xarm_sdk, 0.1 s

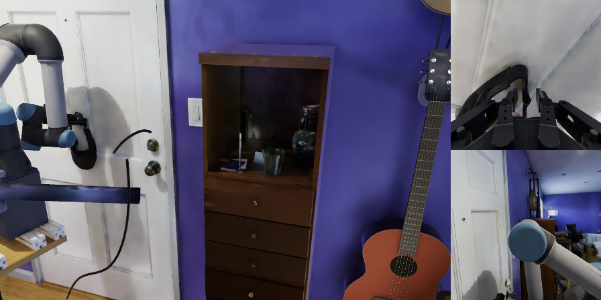R -277 500 17, -5 93 -37, 86 23 46, 30. Camera 1214 -542 493, -51 79 -35, 84 54 0
arm.set_servo_cartesian([-276.8, 500.1, 17.2, 129.4, -53.9, 149.6])
arm.set_gripper_position(302)

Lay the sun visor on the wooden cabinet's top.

arm.set_servo_cartesian([-277.1, 499.4, 17.2, 129.8, -53.4, 149.3])
arm.set_gripper_position(3)
